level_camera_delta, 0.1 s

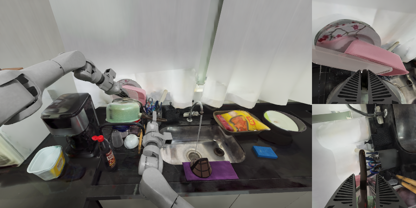R -20 486 601, 0 12 99, -19 98 -12, 60. L -206 420 750, 34 74 58, 94 -27 -21, 16. Base. Camera 894, 0 54 84, 100 1 0

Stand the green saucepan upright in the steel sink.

R498500501500500500501 L498496496500500501484 B500500500
